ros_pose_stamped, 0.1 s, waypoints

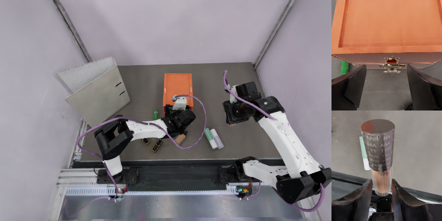R 211 -250 207, 44 11 -89, 25 -97 0, 30. L 312 -1 112, 90 -1 -43, -3 -100 -5, 66. Camera -155 30 924, 51 3 -86, -1 -100 -4
right_pose: {position: {x: 0.2113, y: -0.2496, z: 0.2068}, orientation: {x: -0.965, y: -0.122, z: -0.231, w: 0.029}}
right_gripper: {position: 0.0300}
left_pose: {position: {x: 0.3120, y: -0.0008, z: 0.1118}, orientation: {x: -0.844, y: 0.025, z: -0.536, w: 0.011}}
left_gripper: {position: 0.0657}

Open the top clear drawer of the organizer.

right_pose: {position: {x: 0.2121, y: -0.2484, z: 0.2062}, orientation: {x: -0.964, y: -0.120, z: -0.235, w: 0.031}}
right_gripper: {position: 0.0000}
left_pose: {position: {x: 0.3140, y: -0.0120, z: 0.1185}, orientation: {x: -0.844, y: 0.026, z: -0.535, w: -0.009}}
left_gripper: {position: 0.0650}
